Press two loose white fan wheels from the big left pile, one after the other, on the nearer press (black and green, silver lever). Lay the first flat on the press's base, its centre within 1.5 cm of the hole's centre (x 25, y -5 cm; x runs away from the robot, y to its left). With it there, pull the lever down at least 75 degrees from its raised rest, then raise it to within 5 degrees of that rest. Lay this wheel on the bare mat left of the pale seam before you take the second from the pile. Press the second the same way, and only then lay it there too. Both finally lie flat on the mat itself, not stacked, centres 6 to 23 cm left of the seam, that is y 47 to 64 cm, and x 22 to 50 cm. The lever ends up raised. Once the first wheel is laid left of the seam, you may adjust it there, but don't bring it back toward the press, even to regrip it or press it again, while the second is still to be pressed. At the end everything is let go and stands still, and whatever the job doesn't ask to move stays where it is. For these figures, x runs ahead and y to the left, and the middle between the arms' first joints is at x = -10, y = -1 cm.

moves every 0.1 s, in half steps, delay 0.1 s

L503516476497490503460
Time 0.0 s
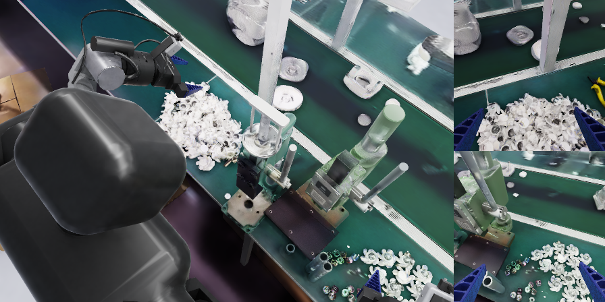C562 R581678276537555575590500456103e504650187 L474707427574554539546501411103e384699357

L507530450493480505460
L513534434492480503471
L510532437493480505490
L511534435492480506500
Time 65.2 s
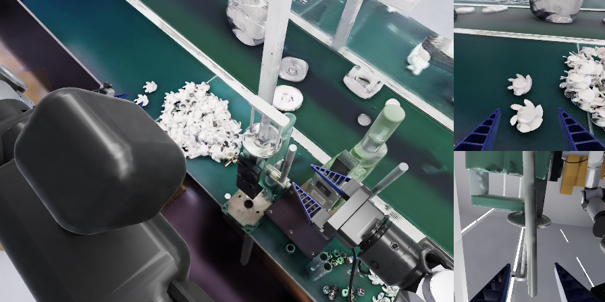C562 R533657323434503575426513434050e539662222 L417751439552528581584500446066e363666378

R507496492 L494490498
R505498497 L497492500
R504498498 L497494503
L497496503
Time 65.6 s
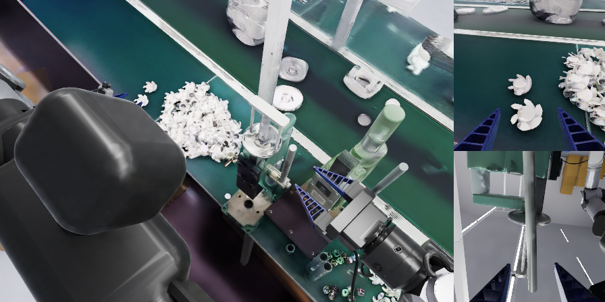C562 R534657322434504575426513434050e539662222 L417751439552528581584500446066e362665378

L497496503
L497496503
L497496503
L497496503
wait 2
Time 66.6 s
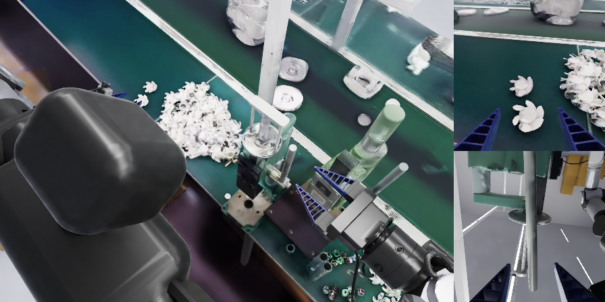C562 R534656322434503575426513434050e539662222 L417750439552527581584500446066e362665378

hold
hold
hold
hold
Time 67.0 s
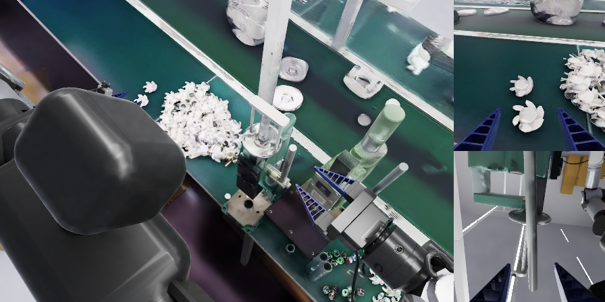C562 R534656322434503575426513434050e539662222 L417750439552527581584500446066e362665378

hold
hold
hold
hold
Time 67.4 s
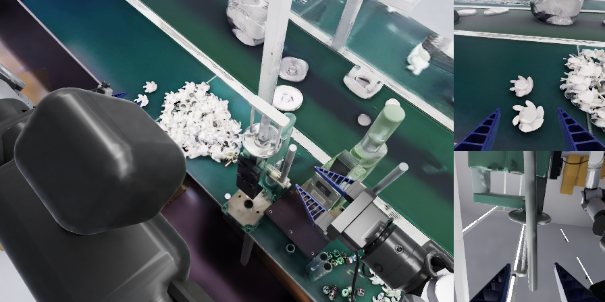C562 R534656322434503575426513434050e539662222 L417750439552527581584500446066e362665378

done
